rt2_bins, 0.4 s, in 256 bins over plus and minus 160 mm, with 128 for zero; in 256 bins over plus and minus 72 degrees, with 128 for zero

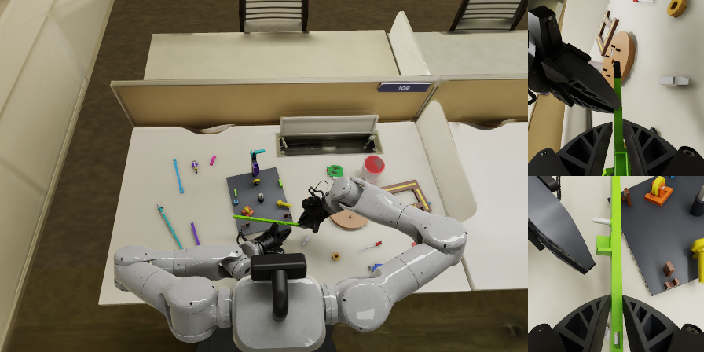R 325 -127 101, -12 58 -81, 97 -12 -23, 12. L 302 -76 115, 54 -75 -39, -45 13 -88, 20. Camera -106 45 1272, 48 -3 -87, -4 -100 1

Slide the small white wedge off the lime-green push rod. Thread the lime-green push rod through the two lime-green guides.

0 134 128 130 128 126 130 255 128 132 133 129 127 126 194
